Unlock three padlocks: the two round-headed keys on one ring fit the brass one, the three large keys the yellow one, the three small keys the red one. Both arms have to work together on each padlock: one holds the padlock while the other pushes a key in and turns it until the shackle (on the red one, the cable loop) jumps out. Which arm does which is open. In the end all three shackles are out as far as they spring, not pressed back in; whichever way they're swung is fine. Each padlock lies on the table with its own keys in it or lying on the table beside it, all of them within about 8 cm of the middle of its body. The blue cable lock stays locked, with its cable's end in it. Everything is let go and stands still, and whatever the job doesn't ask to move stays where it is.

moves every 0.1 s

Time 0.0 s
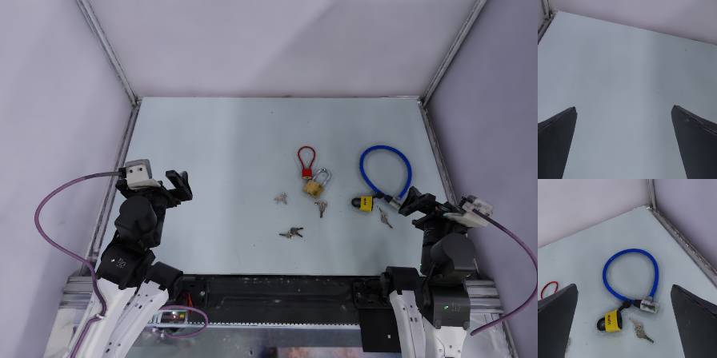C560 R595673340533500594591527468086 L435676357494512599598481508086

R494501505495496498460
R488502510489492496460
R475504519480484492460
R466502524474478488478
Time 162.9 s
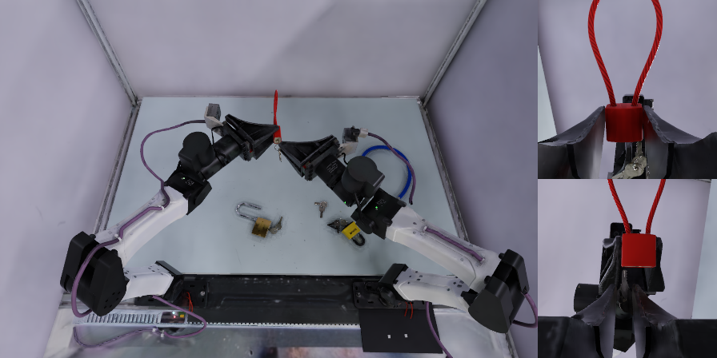C560 R507653363438495579508599512014 L504654375575492566501401487032

R499511504498500496490
R499507502499500497490
R500502502
hold
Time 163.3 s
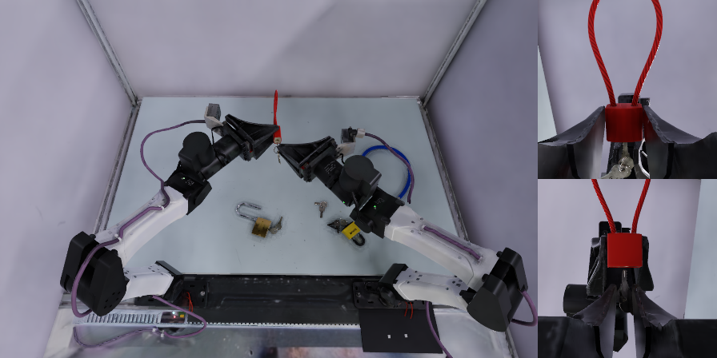C560 R506656364438499578511599510014 L504654375575492566501401487032

R501498500
hold
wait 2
R503500501
R506500503499500501490
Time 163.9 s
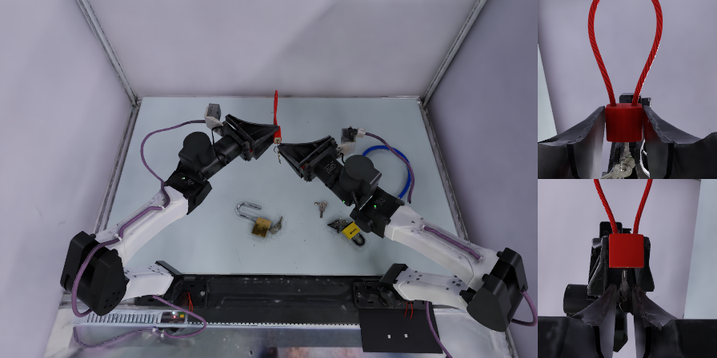C560 R506656364438499579511599510014 L504655375575492566501401487032

R505500502
R503500500
R501501498
R501500498
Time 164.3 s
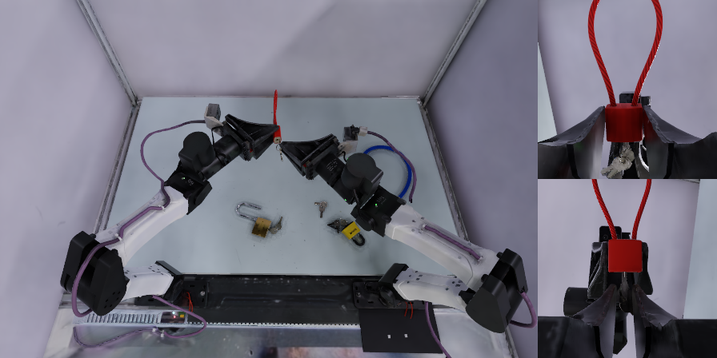C560 R507656365439499579511599510014 L504655375574492567501401487032

R501500498
R501500498
R501500498
hold
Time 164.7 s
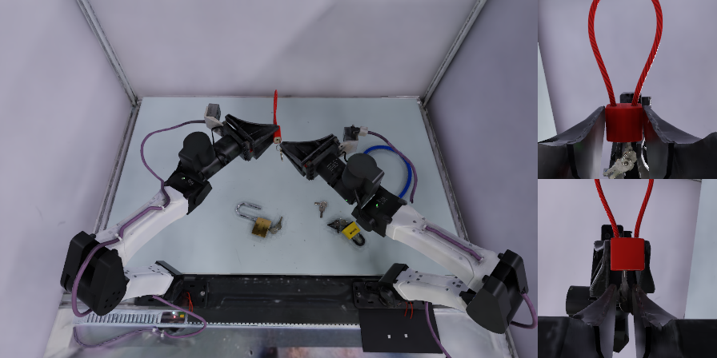C560 R508655365438498578510599510014 L504655375574492567501401487032

R500502499
R500504500
R500504501
R500504501
R500504501
R500504500
R500504500
R500504500
R500504501
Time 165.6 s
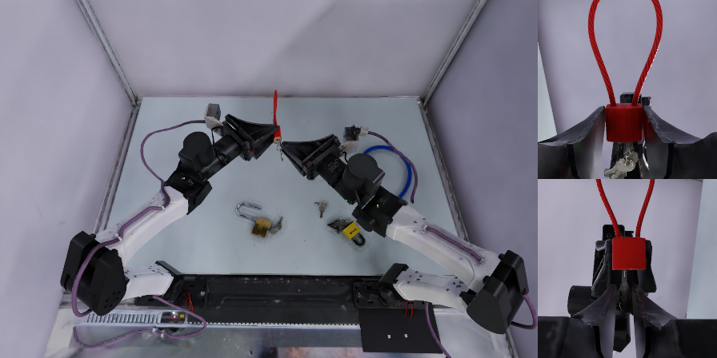C560 R508655365438498578510599510014 L504655375574492567501401487032

R500503500
R500502500
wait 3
R500501501
R499502501
R499501502
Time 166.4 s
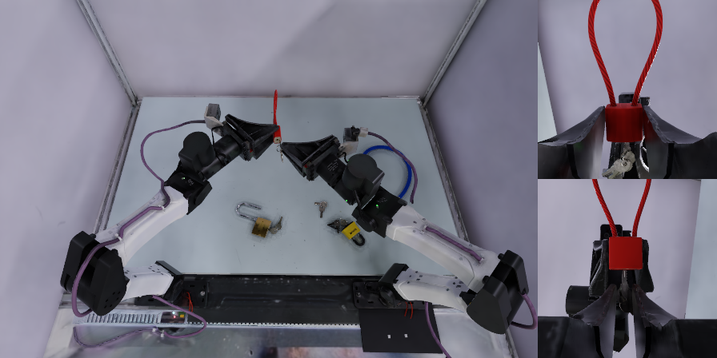C560 R508656365438499578510599509014 L504655375574492567501401487032

R499501503
R498500504
R497500504
R495499504
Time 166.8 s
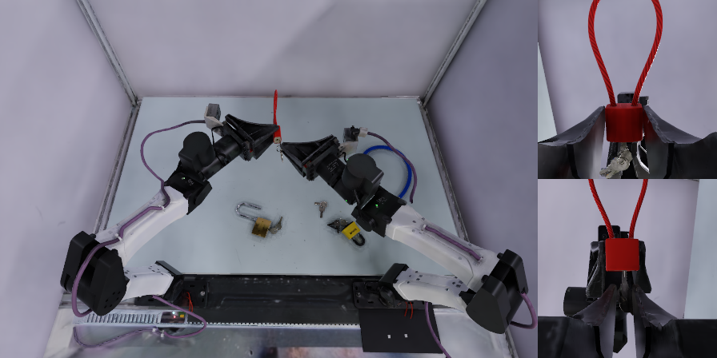C560 R508657365438500579511599509014 L504655375574492567501401487032

R495498503
R497496504
R499493504
R500492504
